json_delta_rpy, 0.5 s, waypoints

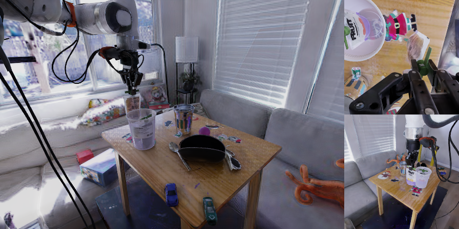R 530 194 200, -2 1 -100, -6 100 1, 19. Camera 133 -456 400, 64 66 -39, 71 -71 -2

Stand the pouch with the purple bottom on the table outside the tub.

{"arm": {"position": {"x": -1.2, "y": -0.2, "z": -54.8}, "rotation": {"roll": -0.5, "pitch": -1.4, "yaw": -1.5}, "grip": 0.00}}
